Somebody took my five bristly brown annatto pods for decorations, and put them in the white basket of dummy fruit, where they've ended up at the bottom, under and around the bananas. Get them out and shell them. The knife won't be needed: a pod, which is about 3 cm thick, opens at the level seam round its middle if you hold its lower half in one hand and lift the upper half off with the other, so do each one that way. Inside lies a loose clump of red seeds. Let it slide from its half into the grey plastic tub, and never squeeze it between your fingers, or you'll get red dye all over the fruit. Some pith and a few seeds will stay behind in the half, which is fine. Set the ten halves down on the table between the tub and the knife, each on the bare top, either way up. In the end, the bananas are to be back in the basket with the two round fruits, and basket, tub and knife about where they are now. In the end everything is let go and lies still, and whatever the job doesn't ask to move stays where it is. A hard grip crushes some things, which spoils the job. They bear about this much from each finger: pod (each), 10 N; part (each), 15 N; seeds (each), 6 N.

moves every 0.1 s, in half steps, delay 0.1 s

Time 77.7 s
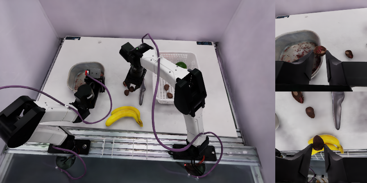C557 R490679366489598517594516469029 L448673382513506599599504487030

R465564505526480478500 L425526511475496494500
R460578500526476476500 L423524512466500495500
R463586502528474474500 L435526514460506496500
R476580511526478476500 L450524512462510498500
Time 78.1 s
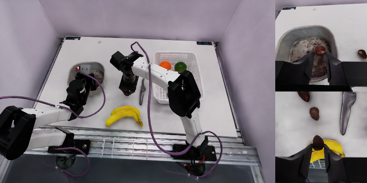C557 R484686364494597525597511479029 L434675385505517598600503494030

R483578516528480478500 L450530509456512497500
R489576519527482480500 L451542505450514498500
R495562517523486483500 L459536502458512498500
R498554516518488487500 L472542498454514499500
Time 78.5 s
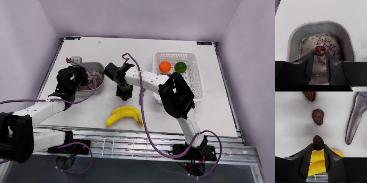C557 R480696363499594533599505490029 L422676389504534594600501496030

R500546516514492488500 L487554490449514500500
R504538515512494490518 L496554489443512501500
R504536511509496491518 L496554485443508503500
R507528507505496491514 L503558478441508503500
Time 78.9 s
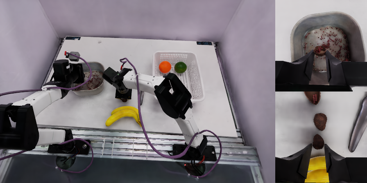C557 R479701365500593538600503493039 L418681391506554584600500493030

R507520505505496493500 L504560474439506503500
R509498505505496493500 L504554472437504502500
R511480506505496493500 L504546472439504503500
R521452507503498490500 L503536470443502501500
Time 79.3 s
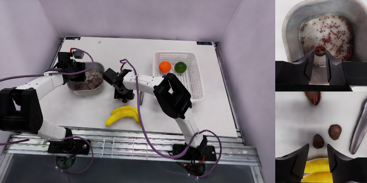C557 R479702365500592538600503494046 L418688391505577563600500491030

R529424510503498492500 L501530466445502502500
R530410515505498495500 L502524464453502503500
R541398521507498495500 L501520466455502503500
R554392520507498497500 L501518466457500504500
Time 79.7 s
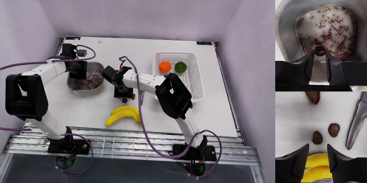C557 R480695365501593538600501495046 L418690391505589546600500491030

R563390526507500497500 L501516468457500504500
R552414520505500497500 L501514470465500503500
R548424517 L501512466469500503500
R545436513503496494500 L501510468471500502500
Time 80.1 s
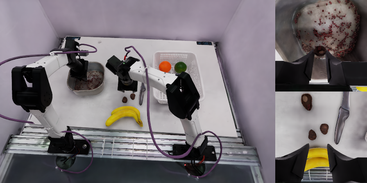C557 R486685368501592540600502493046 L418692390504594533600499491030

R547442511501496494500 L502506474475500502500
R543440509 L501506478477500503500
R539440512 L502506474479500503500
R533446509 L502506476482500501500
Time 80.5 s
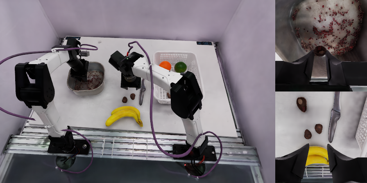C557 R492679370503592539600499494046 L418693389503597524600499491030

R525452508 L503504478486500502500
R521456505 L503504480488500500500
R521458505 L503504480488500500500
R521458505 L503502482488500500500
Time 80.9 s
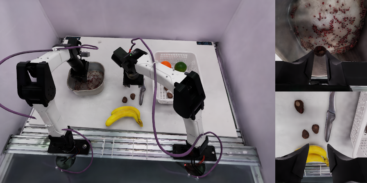C557 R494677370503592539600498495046 L418693388503598520600499491030

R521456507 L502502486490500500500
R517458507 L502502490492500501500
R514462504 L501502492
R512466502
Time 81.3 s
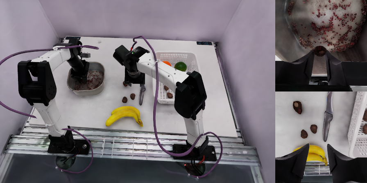C557 R495675371504592539600498495046 L418693387503599516600499490030

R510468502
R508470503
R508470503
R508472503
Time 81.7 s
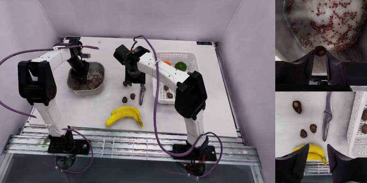C557 R496674371503592539600498495046 L418693386503599515600499490030

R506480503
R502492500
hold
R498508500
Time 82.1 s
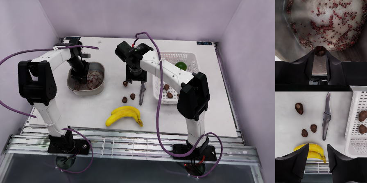C557 R497670371502591541600500496046 L418693386503599515600499490030

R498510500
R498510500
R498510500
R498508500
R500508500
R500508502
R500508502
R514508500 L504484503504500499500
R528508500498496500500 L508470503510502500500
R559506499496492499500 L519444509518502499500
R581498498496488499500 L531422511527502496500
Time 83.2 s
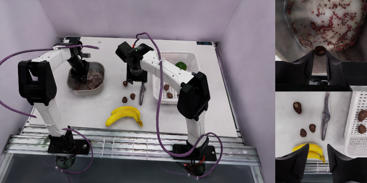C557 R499672371503592539600499496046 L419693387502599516600499490030

R581480500501486504500 L534408513531502495500
R579470500503484507500 L544408519537502496500
R577476500503480507500 L555420525537502496500
R581486498499480504500 L565434526535500495500
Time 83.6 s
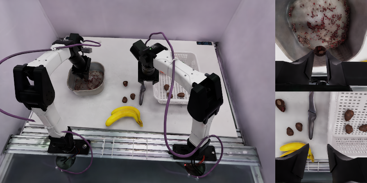C557 R513671371502593536600498500046 L424683388504596527599499488030

R557494499499482504500 L547452523529500494500
R557496499499482504500 L552462530531498493500
R561498497501480504500 L559468537535496493500
R574498493500478502500 L575474540539498494500
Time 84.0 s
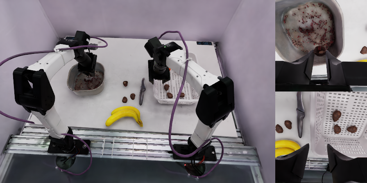C557 R525671371499594533600499507046 L434678391506592538599499486030

R575508497502480502500 L589484538542500492500
R565518500501478504500 L587488540542498492500
R555536498499476504500 L584488547544496491500
R532528501501480504500 L556482543538494492500
